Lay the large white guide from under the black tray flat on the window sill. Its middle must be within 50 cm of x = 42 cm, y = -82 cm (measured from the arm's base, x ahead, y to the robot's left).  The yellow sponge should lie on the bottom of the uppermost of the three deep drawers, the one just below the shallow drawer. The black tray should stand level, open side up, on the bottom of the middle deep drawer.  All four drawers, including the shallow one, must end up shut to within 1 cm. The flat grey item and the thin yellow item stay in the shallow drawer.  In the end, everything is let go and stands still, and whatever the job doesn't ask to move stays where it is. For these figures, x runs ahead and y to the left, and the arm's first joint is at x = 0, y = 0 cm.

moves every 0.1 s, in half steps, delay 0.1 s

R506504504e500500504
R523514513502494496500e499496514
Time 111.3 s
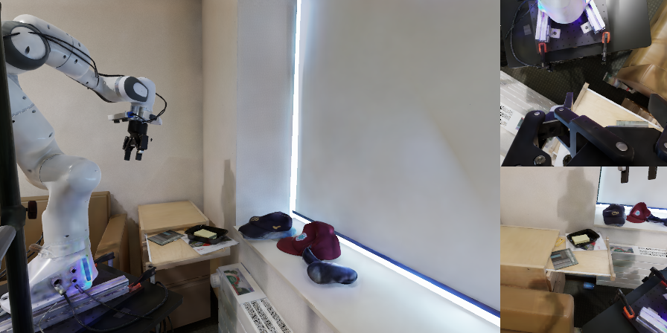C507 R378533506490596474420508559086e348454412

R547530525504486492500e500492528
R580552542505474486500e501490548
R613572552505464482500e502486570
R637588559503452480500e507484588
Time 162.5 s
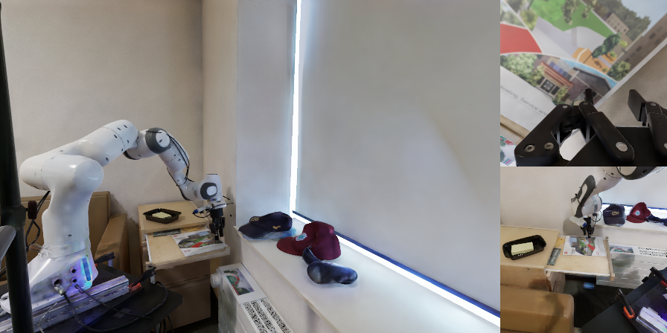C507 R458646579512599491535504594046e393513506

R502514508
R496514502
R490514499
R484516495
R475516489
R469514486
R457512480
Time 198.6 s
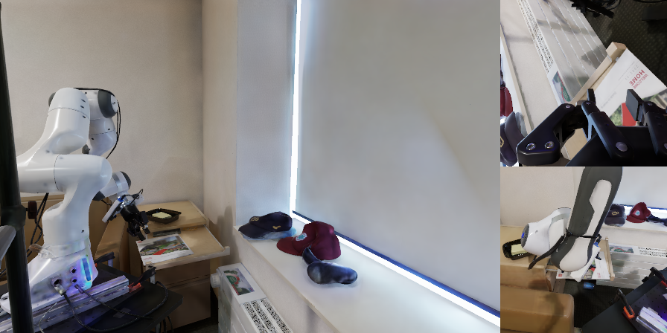C507 R380621524568561459439578515040e344477490

R479564485455430488500
R483598491457430488500
R494606502469448488500
R503606512481466491500
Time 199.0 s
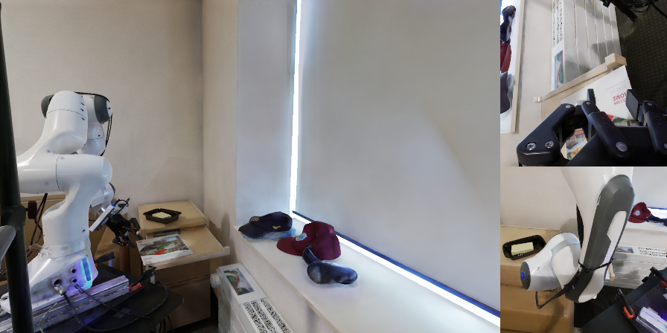C507 R374630517582552474442577473040e336483492

R508576528492482492500
R510548538500490496500
R508526540502492496500
R508512538504494498500
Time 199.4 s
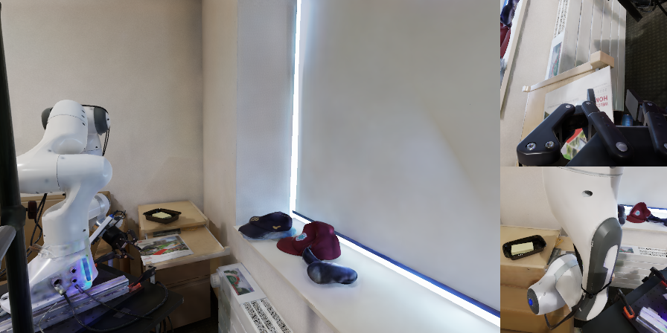C507 R374638516584549475445576466040e332491497

R508508534504494498500e511514513
R510508532504494498500
R509508524
R507508512
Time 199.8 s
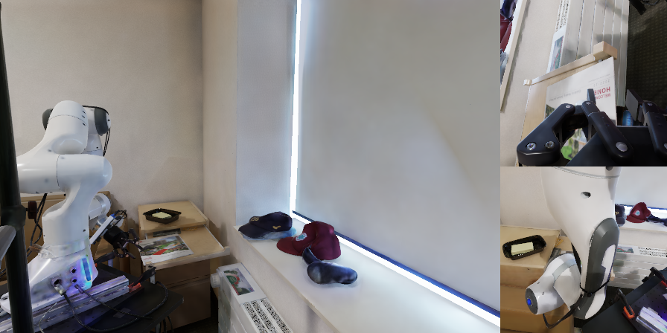C507 R375638520584549478446577465040e332492497

R502506502
R498504498
R496498496
R498496498
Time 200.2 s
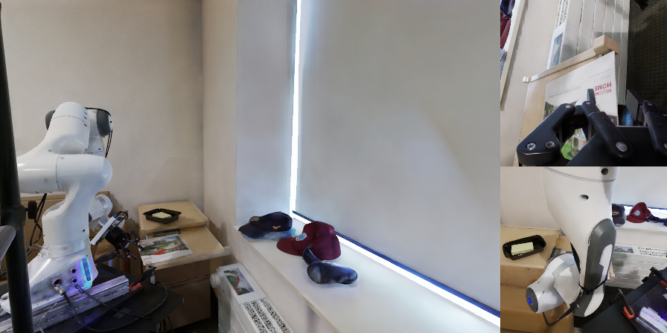C507 R375640521584549479446577465040e333493499

R500494500
R502494500
R502496500
R502496500
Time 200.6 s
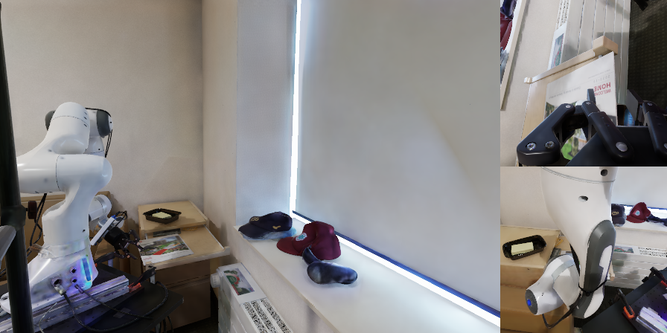C507 R375640521585549479447577465040e333494499

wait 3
R510504497
R518510495
R526518493
R532524490
R535532486
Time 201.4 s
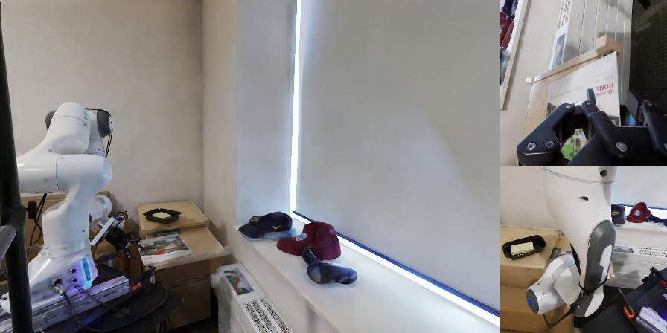C507 R377640521585548479448578465040e333494499

R533536486500502502500
R531540486
R531540488
R522534493
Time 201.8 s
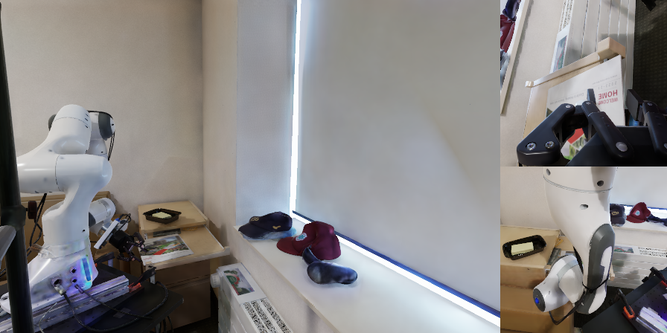C507 R382642519586546478449579465040e334496501

R512526495502502506500
R506520498502502506460
R502518500502500506460
R500516502502500506462
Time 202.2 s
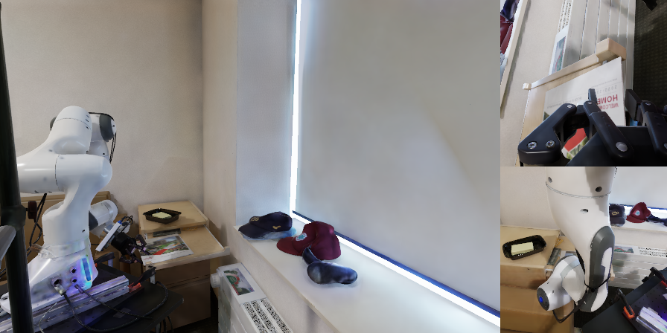C507 R384644518586546478449579466033e335498502

R502516502500500506472
R504512500500500504481
R502510498500500504485
R500510498500500504486
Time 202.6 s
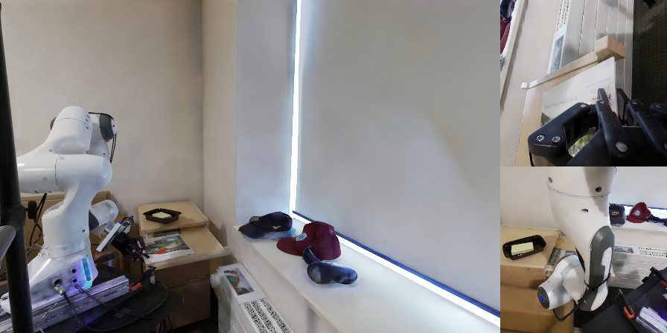C507 R384645519585547478448579466014e335498502

R498510496500500502486
R498508496
R498506496
R498482500498502502490
